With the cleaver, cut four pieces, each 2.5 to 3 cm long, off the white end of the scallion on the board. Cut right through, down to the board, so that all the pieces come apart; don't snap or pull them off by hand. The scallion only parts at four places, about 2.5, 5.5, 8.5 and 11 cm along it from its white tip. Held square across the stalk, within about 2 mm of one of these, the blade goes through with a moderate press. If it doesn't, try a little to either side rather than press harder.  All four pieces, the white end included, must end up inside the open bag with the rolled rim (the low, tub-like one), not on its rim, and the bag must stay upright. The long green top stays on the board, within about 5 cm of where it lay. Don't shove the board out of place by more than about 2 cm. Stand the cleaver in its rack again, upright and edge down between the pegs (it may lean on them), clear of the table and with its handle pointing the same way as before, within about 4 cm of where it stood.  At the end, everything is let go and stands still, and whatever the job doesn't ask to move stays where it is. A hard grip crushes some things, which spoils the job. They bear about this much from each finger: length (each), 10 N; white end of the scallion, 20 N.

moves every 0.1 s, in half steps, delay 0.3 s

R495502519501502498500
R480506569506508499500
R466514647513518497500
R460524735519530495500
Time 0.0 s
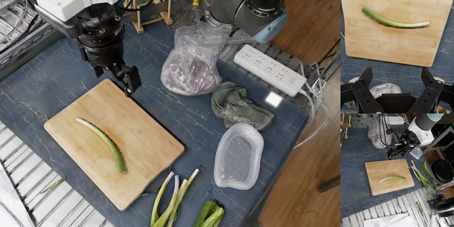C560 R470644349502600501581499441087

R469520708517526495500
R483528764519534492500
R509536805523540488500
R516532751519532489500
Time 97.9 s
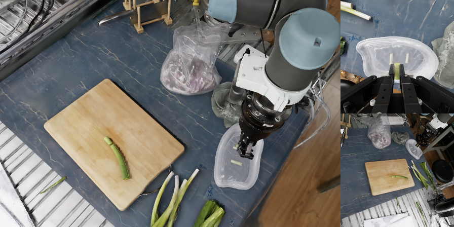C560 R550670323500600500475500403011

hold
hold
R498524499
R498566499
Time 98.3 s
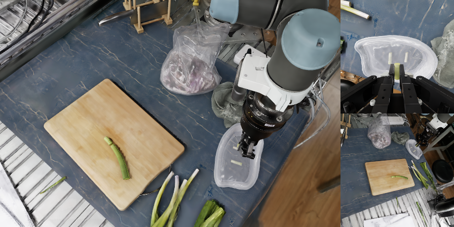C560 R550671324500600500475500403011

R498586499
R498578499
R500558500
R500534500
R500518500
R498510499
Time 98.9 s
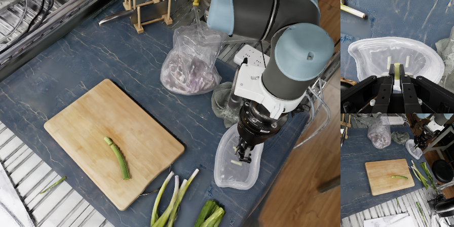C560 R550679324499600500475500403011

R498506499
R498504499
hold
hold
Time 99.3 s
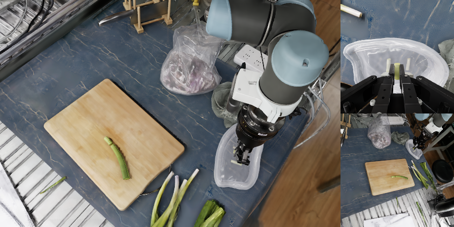C560 R550681324500600500475500403011

R500500500500500500520
R500498500500500500520
R500498500500500500520
R500498500500500500520
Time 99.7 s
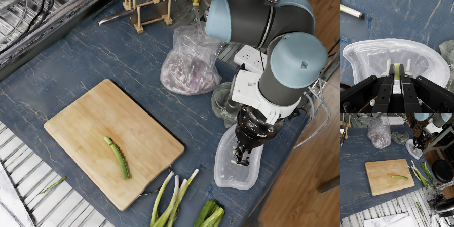C560 R550682324500600500475500403011

R500496500500500500512
hold
R500476500
R500454500
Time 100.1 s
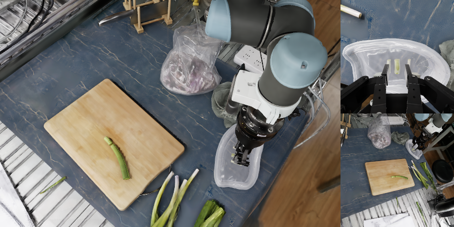C560 R550682324500600500475500403031

R483422502
R469396503
R469412503
R476436504
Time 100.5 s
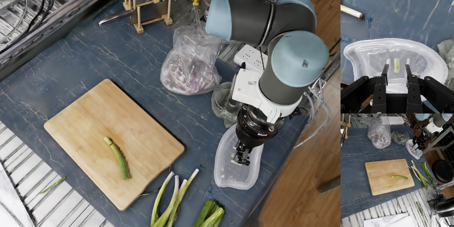C560 R550678324500600501475500403031

R486462502
R493480502
R497490500
R500494500
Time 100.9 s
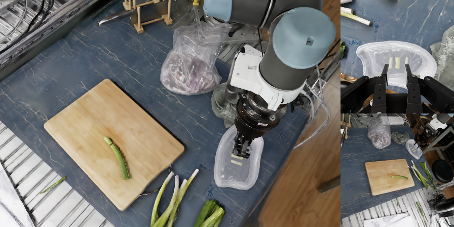C560 R546669324500600500475500403031

hold
hold
hold
hold
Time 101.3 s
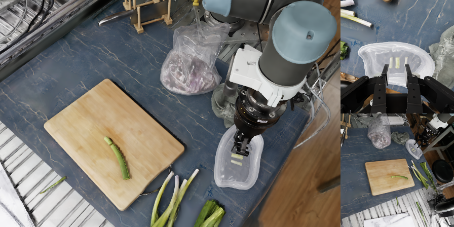C560 R546667324500600500475500403031

hold
R480504497500504500500
R422508491500512500500
R338514488500526500500
R242524495500542500500
R272522499500538500500
R212528523500548500500
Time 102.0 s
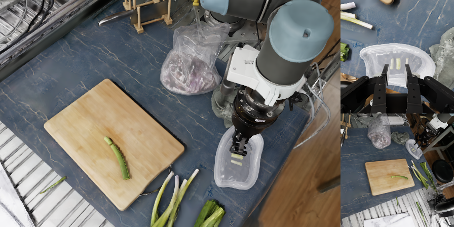C560 R541667324500600500472500404031

R281522524500536500500
R226528554500544500500
R290522547501534498500
R241528579501542498500
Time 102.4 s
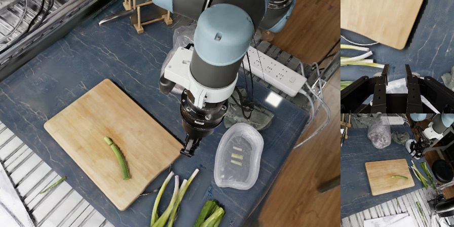C560 R510670324499600500455500411031

R304522565501532498500
R274526593500538500500
R277528605500538500500
R305526599500534500500
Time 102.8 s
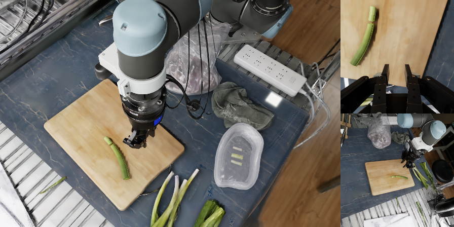C560 R482673331500600500441500419031

R359520576500524500500
R413514551500514500500
R453508529500508500500
R476506514
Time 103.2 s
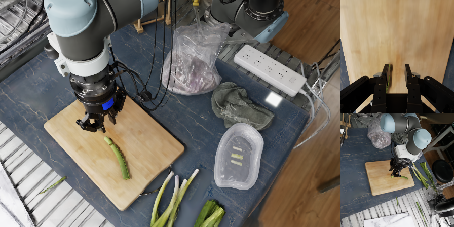C560 R457675342500600500430500429031

R489504507
R495504503
R497504500
hold
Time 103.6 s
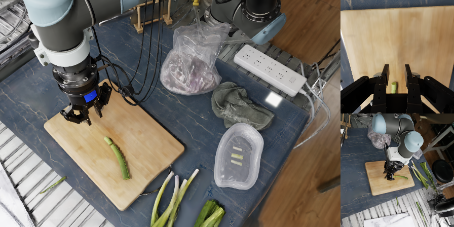C560 R452676345500600500428500431031

hold
hold
hold
R508502491
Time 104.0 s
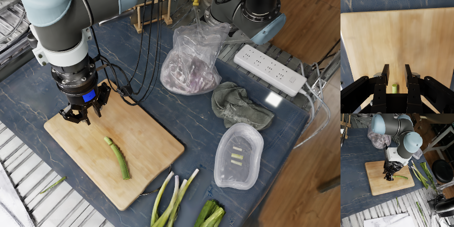C560 R452676345500600500428500431031

R515506481
R521510474500502500500
R526512467
R526514464500504500500
R527514463
R527514463
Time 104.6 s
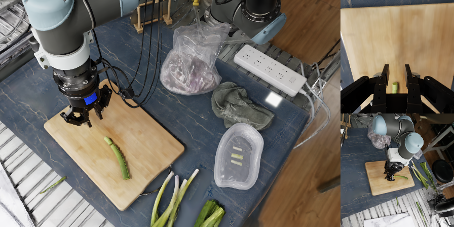C560 R453677343500600500427500431031

R522512469
R523512472
R524516473
R527518470
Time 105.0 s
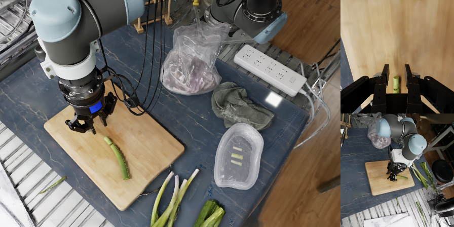C560 R456679339500600500427500432031

R529520470
R524518476
R521518481
R518518484
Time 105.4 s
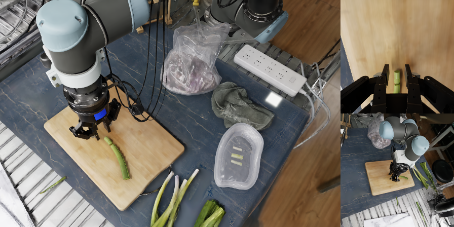C560 R459681335500600500426500432031

R513514490501502498480
R509510495501502498480
R507506498500502500480
R504504501
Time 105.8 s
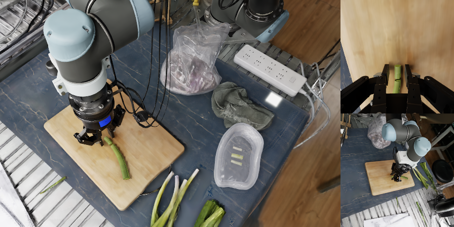C560 R461683332500600500426500432031

R503502500500500500490
hold
hold
hold
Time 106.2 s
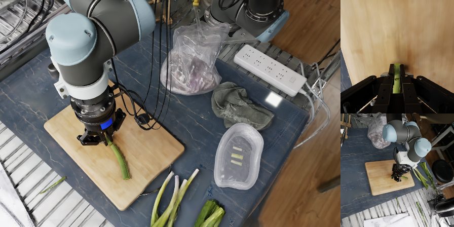C560 R462683332500600500426500433012

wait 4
R497476500
R494454501
R510420500
R523390500499496502500
R559374504499490502500
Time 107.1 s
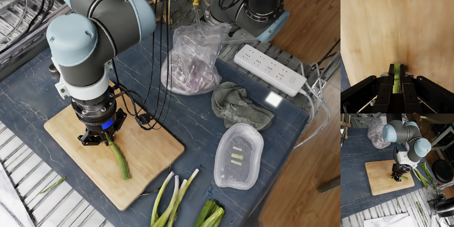C560 R463683332501600500426501433012

R589366505499484502500
R577396503499486502500
R557428502499488502500
R533456501499494502500
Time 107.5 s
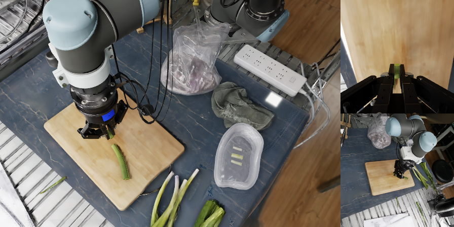C560 R467670333500600500428501431012

R516476500
R506486499
R501492498
R498494499
